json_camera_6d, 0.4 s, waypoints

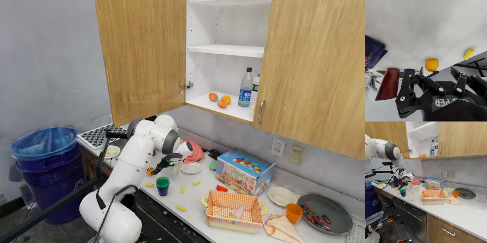R -191 330 1414, -68 53 50, -35 37 -86, 88. Camera 938, 0 -91 -42
{"arm": {"position": [-0.191, 0.330, 1.414], "rotation": [0.645, 0.761, 0.069, -0.347, 0.372, -0.861], "gripper": 0.088}}

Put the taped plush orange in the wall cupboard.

{"arm": {"position": [-0.208, 0.343, 1.441], "rotation": [0.635, 0.769, 0.076, -0.361, 0.382, -0.850], "gripper": 0.088}}
